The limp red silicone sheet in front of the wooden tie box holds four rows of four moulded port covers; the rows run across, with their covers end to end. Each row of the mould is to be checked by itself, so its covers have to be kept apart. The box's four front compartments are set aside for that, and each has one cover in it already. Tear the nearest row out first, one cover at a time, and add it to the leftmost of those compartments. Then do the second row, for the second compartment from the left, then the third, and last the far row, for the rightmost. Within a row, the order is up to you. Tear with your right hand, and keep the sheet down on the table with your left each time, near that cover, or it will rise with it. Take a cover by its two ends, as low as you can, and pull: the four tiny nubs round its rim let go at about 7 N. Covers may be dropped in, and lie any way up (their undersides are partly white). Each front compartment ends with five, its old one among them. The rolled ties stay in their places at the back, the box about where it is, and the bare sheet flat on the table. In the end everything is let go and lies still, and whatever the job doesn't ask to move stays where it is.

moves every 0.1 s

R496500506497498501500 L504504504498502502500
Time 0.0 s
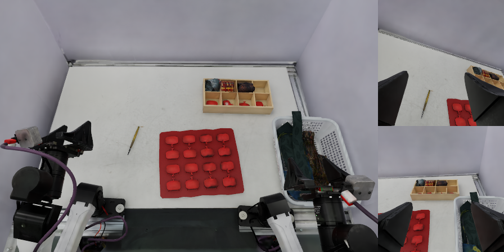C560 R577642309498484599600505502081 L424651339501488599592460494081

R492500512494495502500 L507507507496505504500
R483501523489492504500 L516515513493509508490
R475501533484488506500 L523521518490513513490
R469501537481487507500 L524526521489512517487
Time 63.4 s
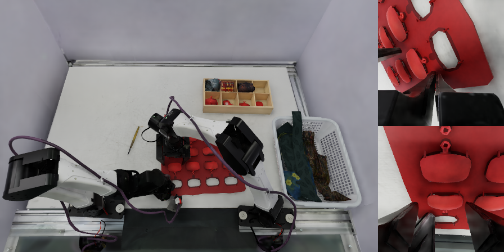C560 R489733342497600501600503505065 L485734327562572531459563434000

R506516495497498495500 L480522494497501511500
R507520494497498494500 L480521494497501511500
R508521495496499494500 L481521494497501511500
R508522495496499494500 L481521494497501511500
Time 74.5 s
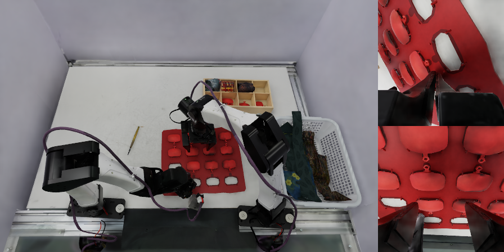C560 R513726353498600506600501509065 L505734329564571530457565437000

R489505479499503502500 L475526490495501513500
R490506478499503502500 L475526490495501513500
R493503482499503501500 L475526490495501513500
R494502485499503501500 L475526490495501513500
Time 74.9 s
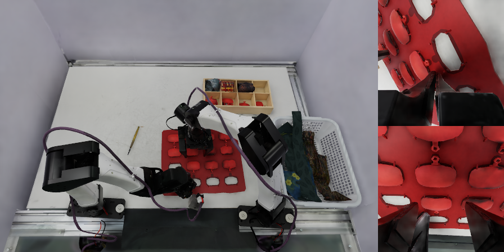C560 R510729349498600504600502509065 L505734329564571530457565437000

R495501488500503501500 L475526490495501513500
R496502488 L475526490495501513500
R497503487 L475526490495501513500
R497503487499502501500 L475526490495501513500
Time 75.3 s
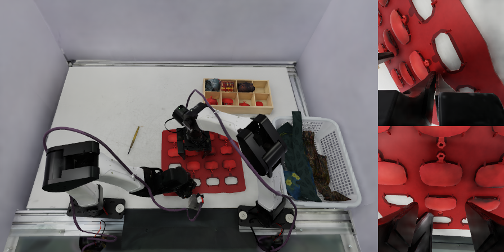C560 R509730347497600504600502508065 L505734329564571530457565437000

R498503488 L475526490495501513500
R498504488 L475526490495501513500
R497504487 L475526490495501513500
R498503488 L475526490495501513500
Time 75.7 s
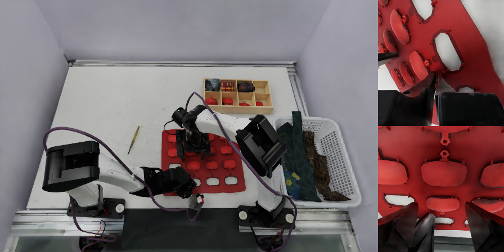C560 R508731346497600503600503508065 L505734329564571530457565437000

R499501490 L475526490495501513500
R501500492 L475526490495501513500
R501500493 L475526490495501513500
R502500493 L475526490495501513500
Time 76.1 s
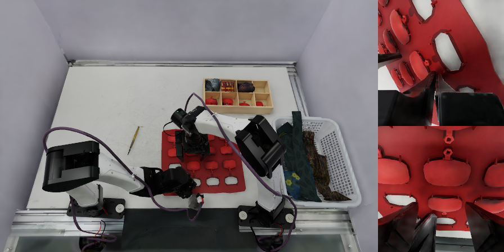C560 R507732345496600503600503507065 L505734329564571530457565437000

R502500493 L475526490495501513500
R502499493 L475526490495501513500
R500497496 L475526490495501513500
R499496499 L475526490495501513500
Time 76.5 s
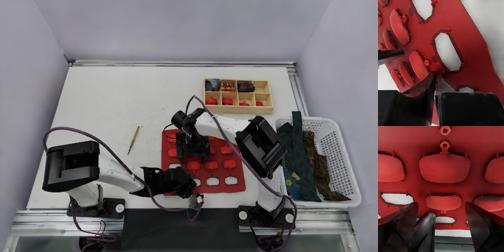C560 R508732343497600503600503506065 L505734329564571530457565437000

R499497501 L475526490495501513500
L475526490495501513500
L475526490495501513500
L475526490495501513500
R501506498498499498500 L475526490495501513500
R503511496497499496500 L475526490495501513500
R504517495495499495500 L475526490495501513500
